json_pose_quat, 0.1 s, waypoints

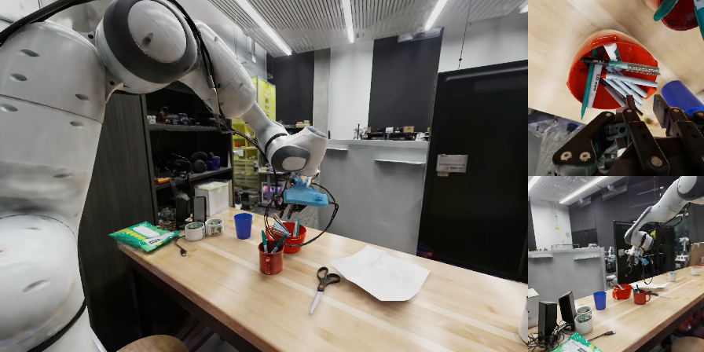R 631 -63 151, 21 40 -89, -65 74 18, 28. Camera -35 -407 447, 82 54 -19, 55 -84 -1
{"arm": {"position": [0.631, -0.063, 0.151], "rotation": [0.169, -0.325, 0.917, 0.156], "gripper": 0.028}}

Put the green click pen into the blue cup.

{"arm": {"position": [0.697, -0.075, 0.146], "rotation": [0.086, -0.266, 0.952, 0.129]}}
